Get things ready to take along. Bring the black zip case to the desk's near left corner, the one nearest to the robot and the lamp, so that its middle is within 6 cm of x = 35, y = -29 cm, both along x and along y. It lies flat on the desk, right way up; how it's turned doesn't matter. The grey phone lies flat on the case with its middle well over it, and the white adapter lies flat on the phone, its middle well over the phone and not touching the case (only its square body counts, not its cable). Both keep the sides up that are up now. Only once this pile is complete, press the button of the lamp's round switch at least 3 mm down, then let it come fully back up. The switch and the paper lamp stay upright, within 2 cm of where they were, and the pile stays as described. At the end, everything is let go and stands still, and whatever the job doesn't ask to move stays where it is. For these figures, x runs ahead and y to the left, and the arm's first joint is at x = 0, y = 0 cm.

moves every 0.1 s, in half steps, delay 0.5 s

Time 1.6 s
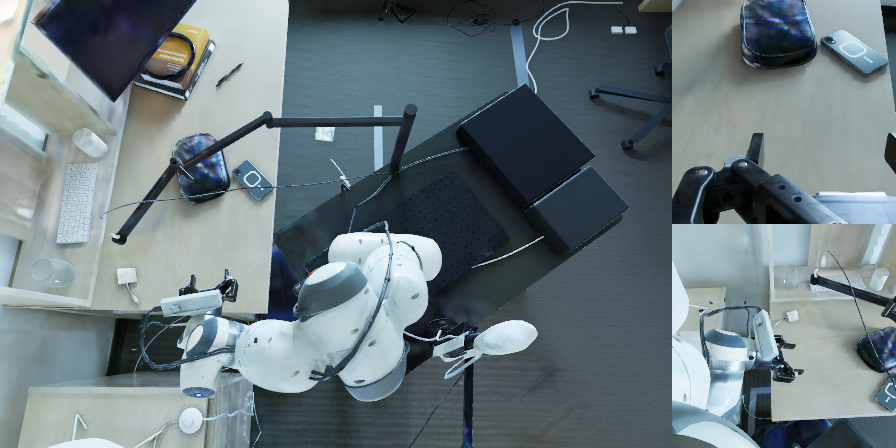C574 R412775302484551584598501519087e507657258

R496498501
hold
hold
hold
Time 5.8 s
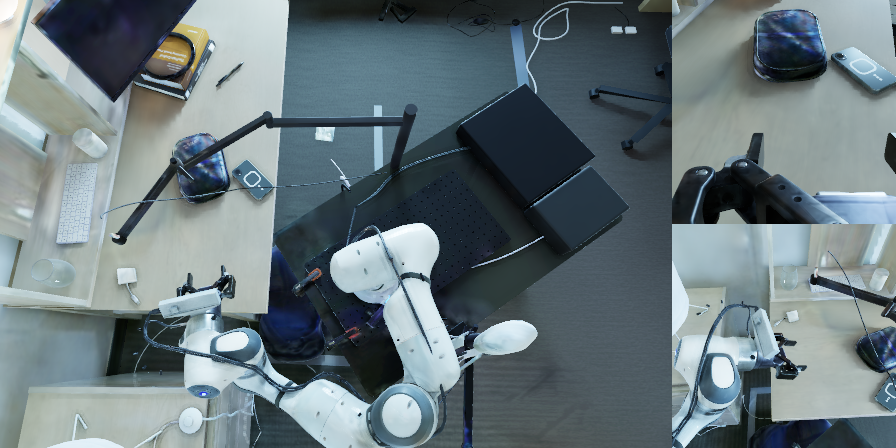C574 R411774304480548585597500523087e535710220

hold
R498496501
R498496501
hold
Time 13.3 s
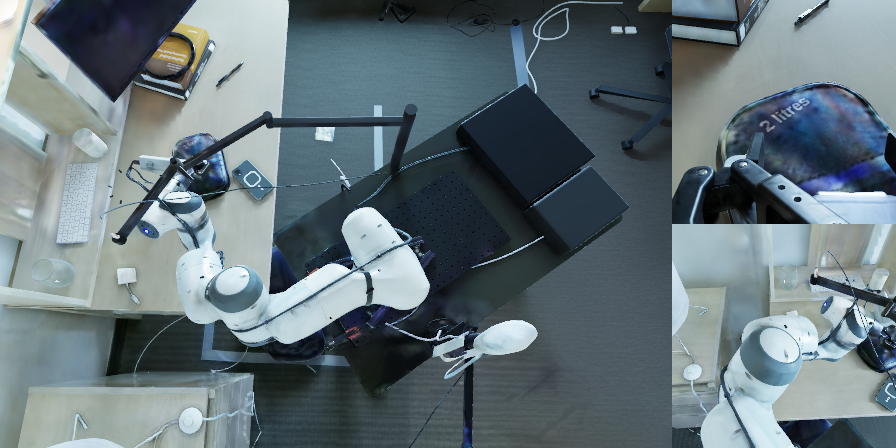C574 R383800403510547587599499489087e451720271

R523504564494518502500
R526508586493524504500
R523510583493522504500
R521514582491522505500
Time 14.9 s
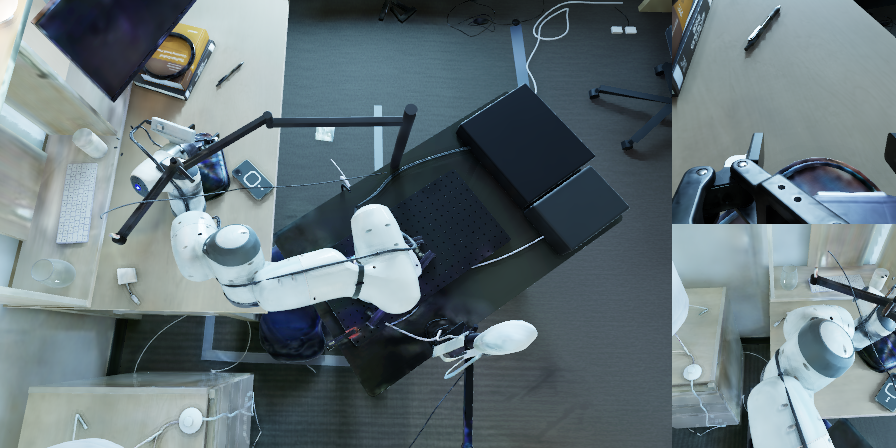C574 R392801426531552580594499465087e446721294

R499528496
R500522500e499502511
R503520501e499502509
R503518501
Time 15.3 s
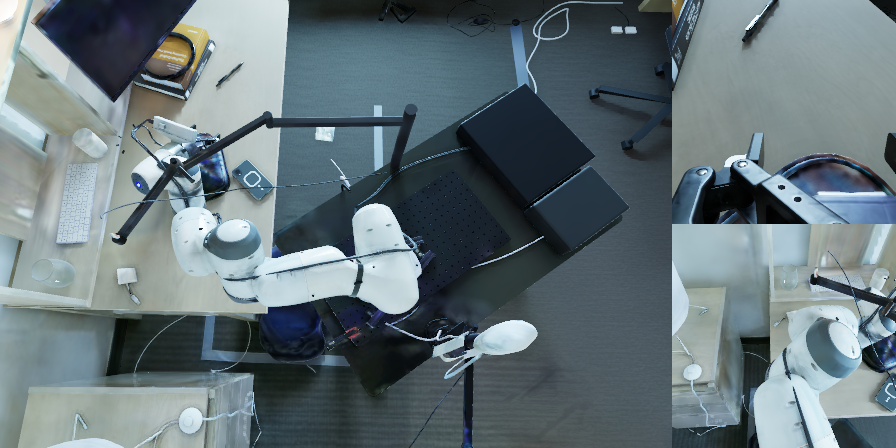C574 R392805427531554578593499463087e446721297

R502516499
R502514499
R502512499
R502508499
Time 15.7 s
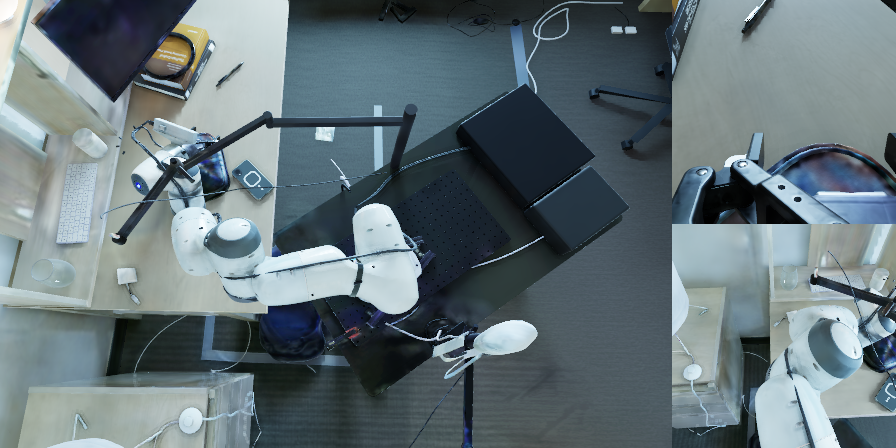C574 R392807426531555577593499463087e446721297

R500504500
hold
hold
R494502487498494501500
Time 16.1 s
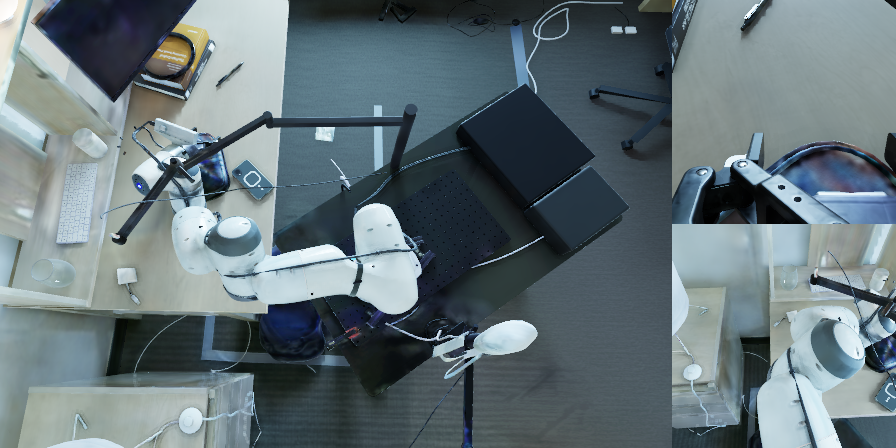C574 R392808427531555577593499463087e446722298

R489502478498490501500
R477502457498482501500
R468502437498476501500
R465502415498468501500
R466502397497464499500
R479504410497468499500
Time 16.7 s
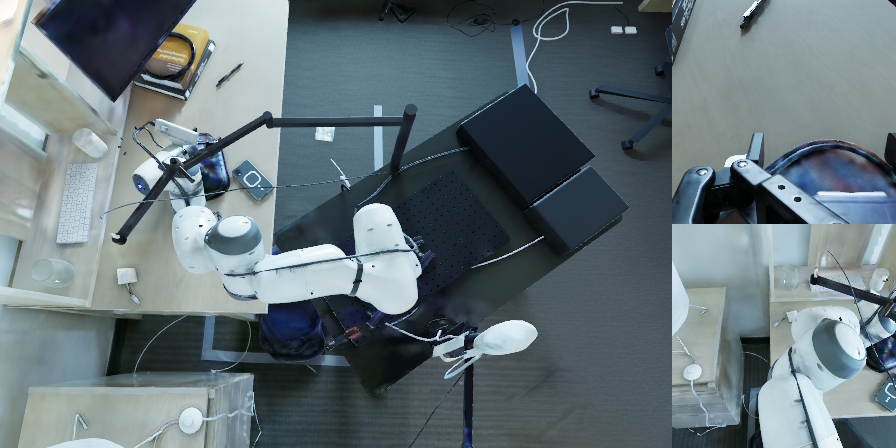C574 R392808427531555577593499463087e446722298

R486504408497468497500
R490504406499466496500
R496504417499470496500
R501504409499468496500
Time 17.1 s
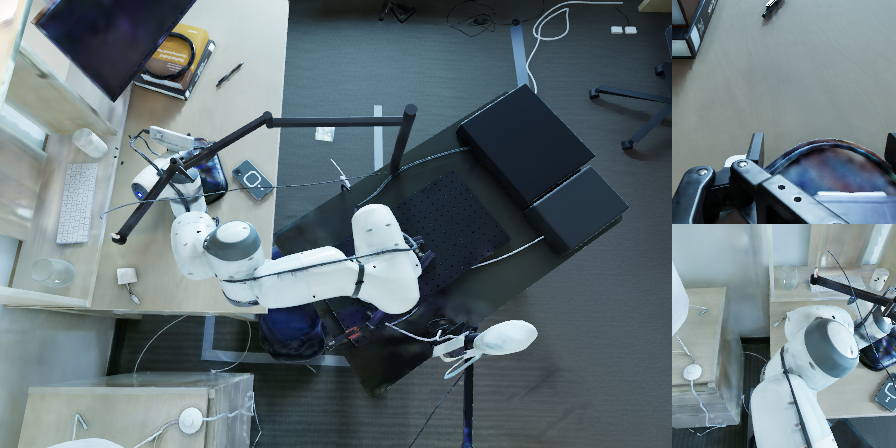C574 R386808420523556580596500472087e447720293

R503504402499466496500
R508504411499470496500
R515504405499470496500
R520504401499468496500
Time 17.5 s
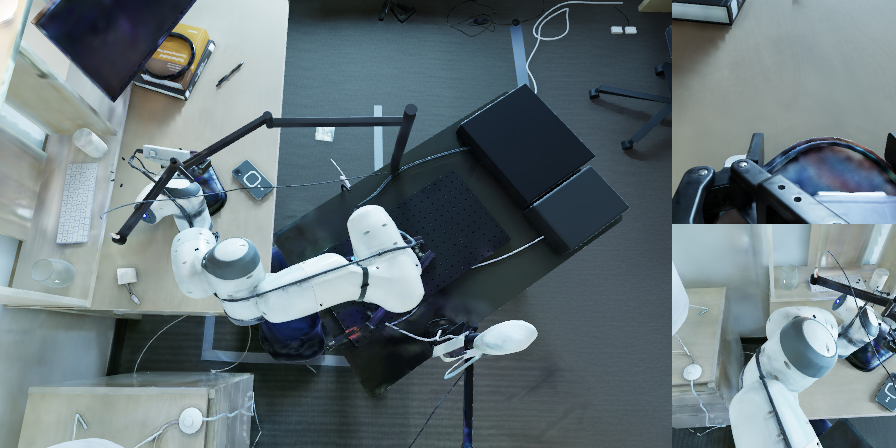C574 R381808408511556582599501486087e448717283

R522504413499470496500
R531504408499470496500
R535502402501470496500
R536502412501474496500
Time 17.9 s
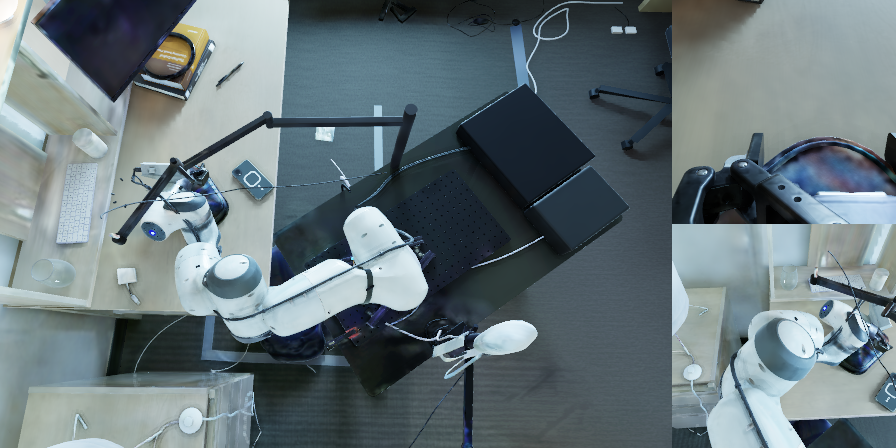C574 R378808397500556583600501499087e451714274

R541502408501474496500
R546502405501474496500
R544502416501478496500
R551502412501478496500
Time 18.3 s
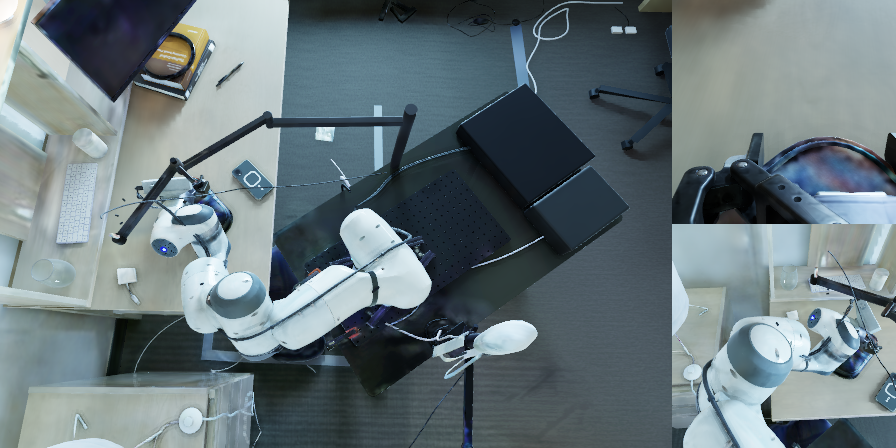C574 R378808385489556582599502512087e455713265

R556502408499478496500
R553502419499482498500
R558502415499482498500
R561502412499482498500
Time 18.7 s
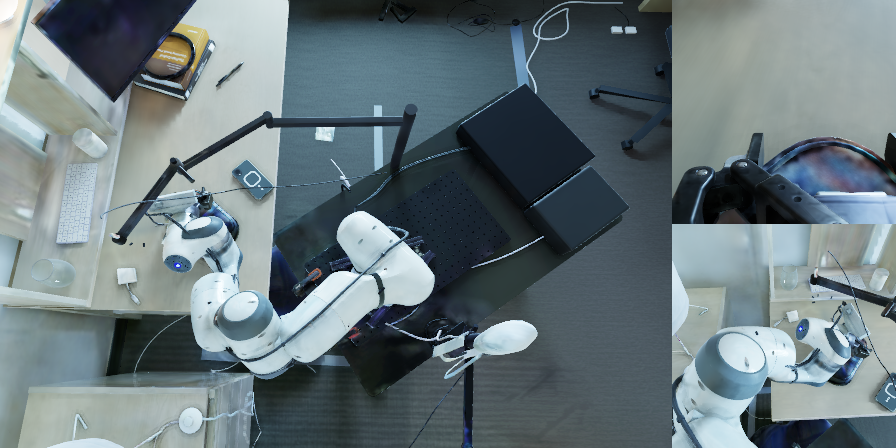C574 R380808373481556581597501523087e461711255

R559502424499484498500
R564502420500486500500
R569502416498486501500
R559502430498490501500
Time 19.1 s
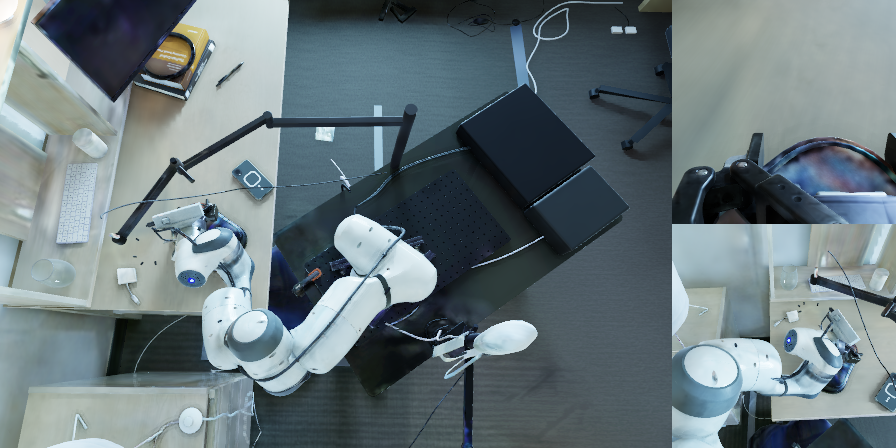C574 R385808362474556579595500531087e467710247

R560502434498490501500
R557502437498492501500
R551502445496494501500
R546502453496494501500
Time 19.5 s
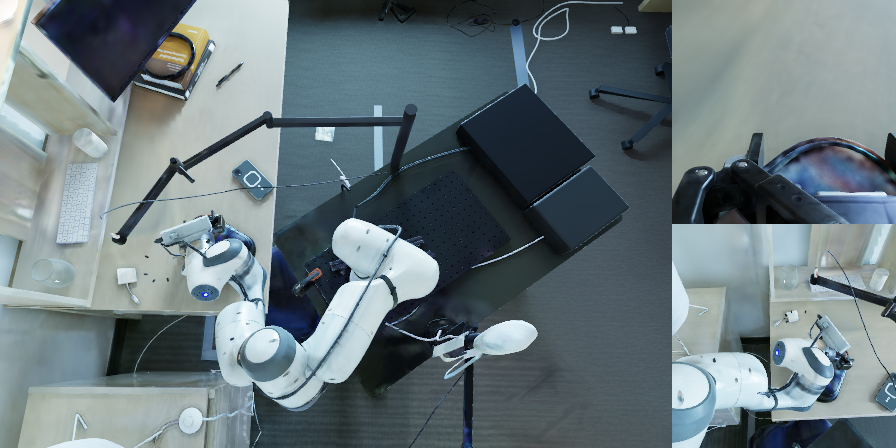C574 R390808351470556577593499537087e475709239

R535502467
R527500479
R518474490
R512448498
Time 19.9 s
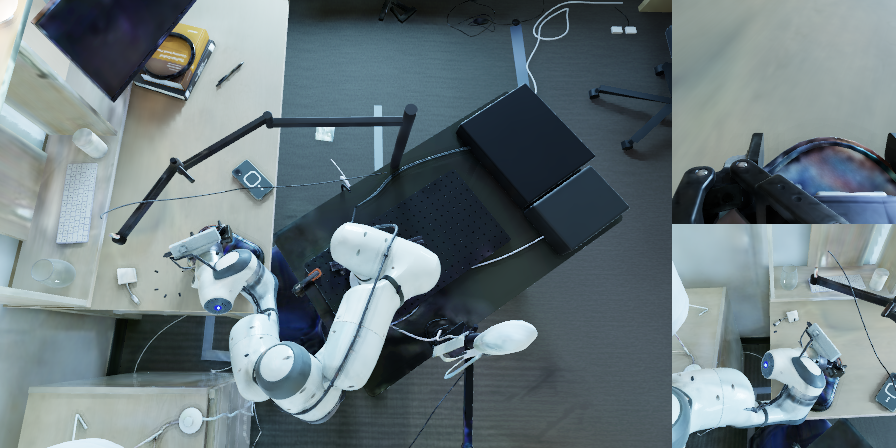C574 R396808342467555577591498541087e483709233

R523440473484498497500
R534432449477498493500
R534432443474498492500
R541436438472500490500
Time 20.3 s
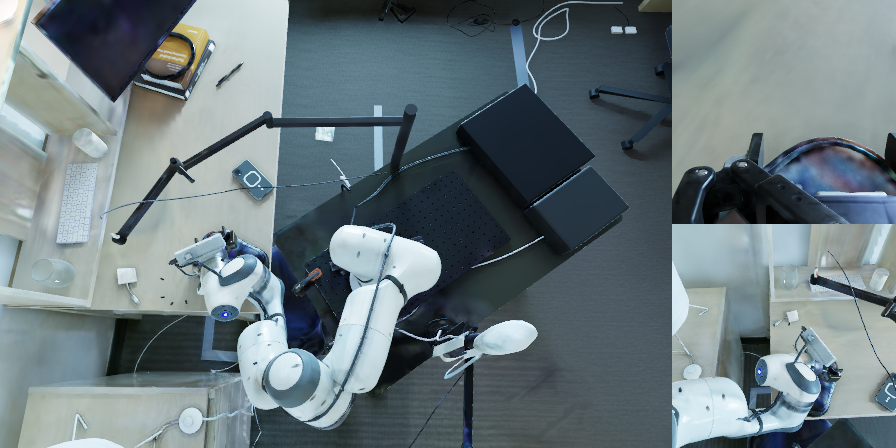C574 R399808339466555576591498542087e488707231

R544446448473502488500
R542454456475502489500
R540460468480502490500
R535462478482502491500
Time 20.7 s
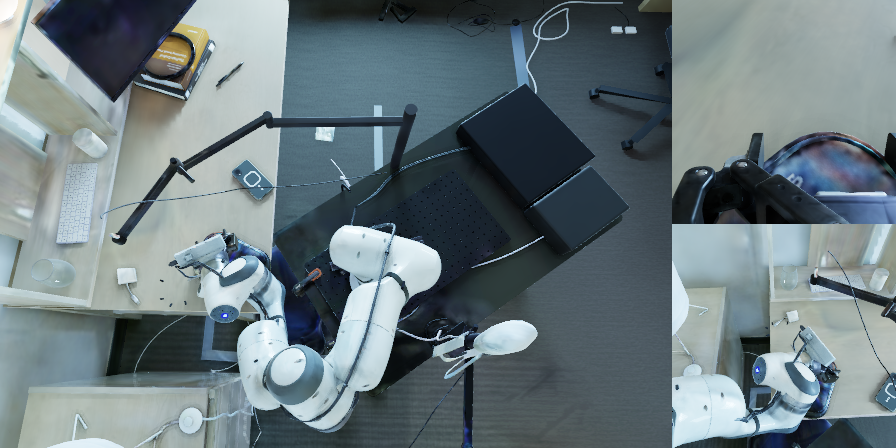C574 R401806334466560572590499543087e489700232

R530464488487502494500
R525466494490502495500e528446529
R523468499492502496500
R521470499492502496500
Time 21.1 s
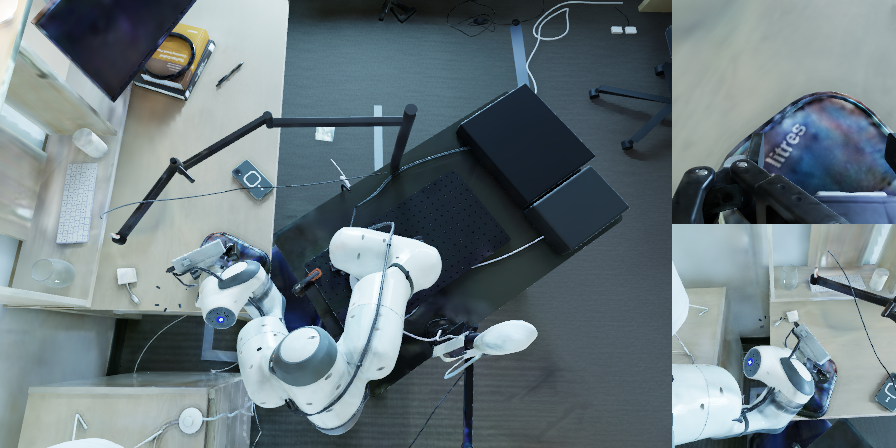C574 R405802324469570564590500544087e494683238

R520470502493502498500
R520470502493502498500
R516470510
R515472514
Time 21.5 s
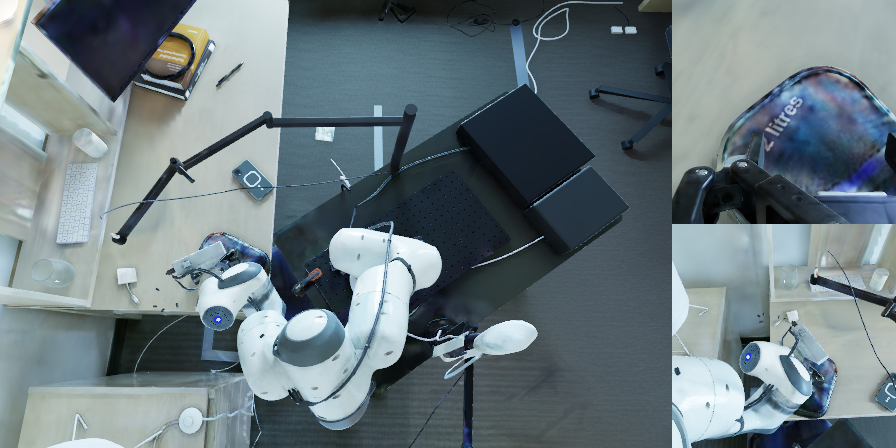C574 R408801318472576559590500544087e496675243

R512472517
R511474520
R509474522
R508474523
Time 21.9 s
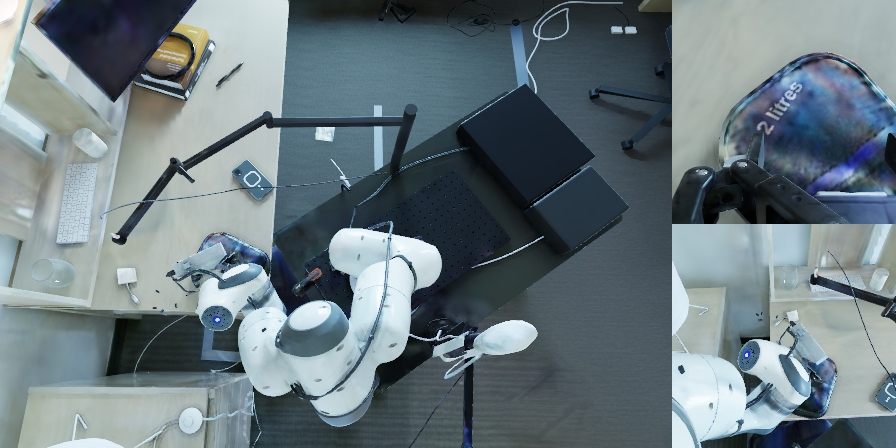C574 R409801316473579556590499544087e497671245

R506476519
R506484511
R503492503
hold
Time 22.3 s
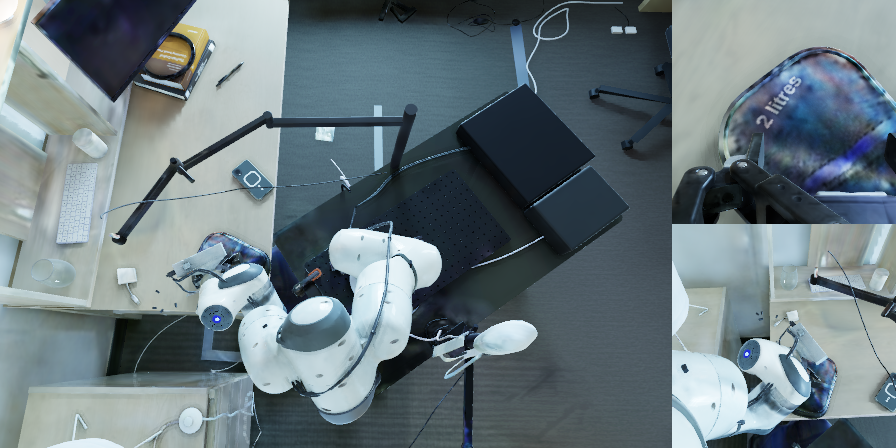C574 R410800315474579555590500544087e498669246

hold
R496500501
R496500501
R496500501
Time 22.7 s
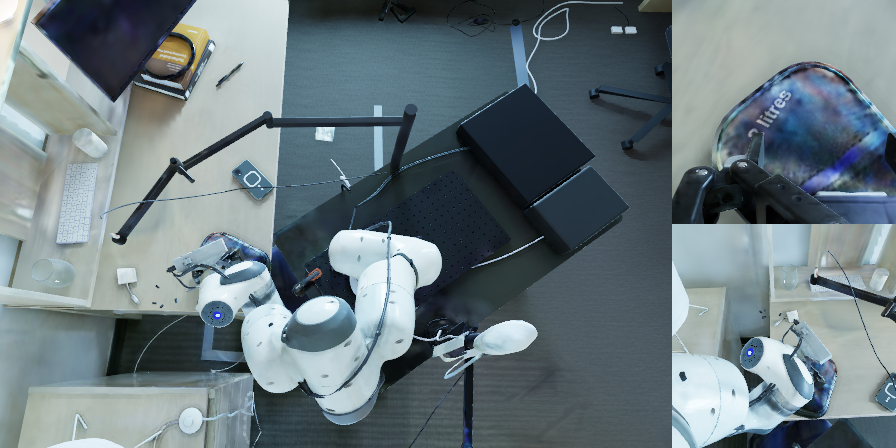C574 R411797318474579555590500543087e500668246

R496500501
R496500501
R496500501
R496500501
R496500501
R496500501
R496500501
R496500501
R496500501
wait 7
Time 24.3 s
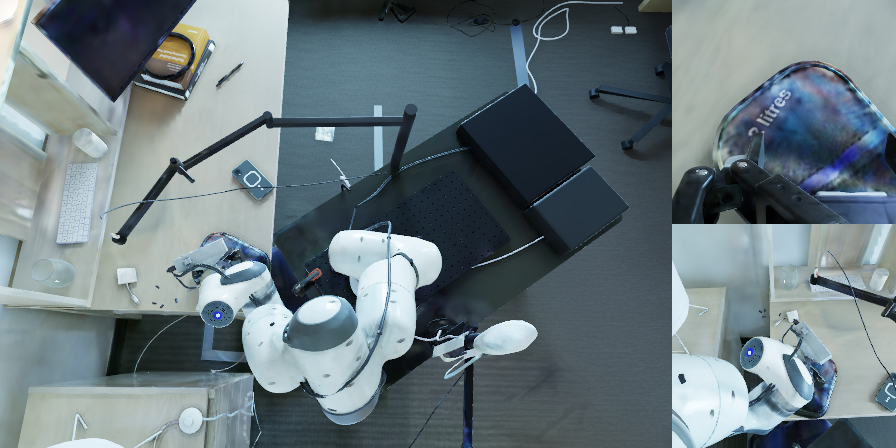C574 R411797317474579555590500543087e500668247

hold
R508500518499494496500
R518498536498486494500
R531496561495478491500
R542494577491472490500
R548496575487470492500
R552496569482470491500
R553498565480470490500
R552498563478470490500
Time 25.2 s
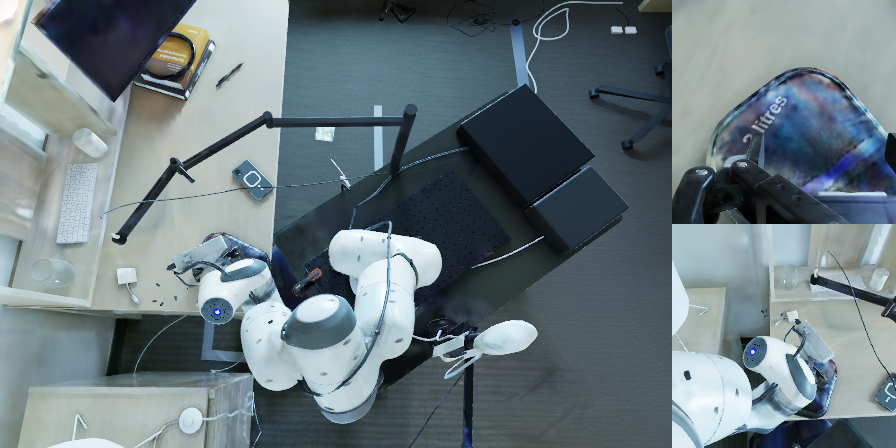C574 R411797321474579555589498545087e498668248

R540498537479476494500
R536502539480478496500
R532504540480480498500
R534508552482478497500
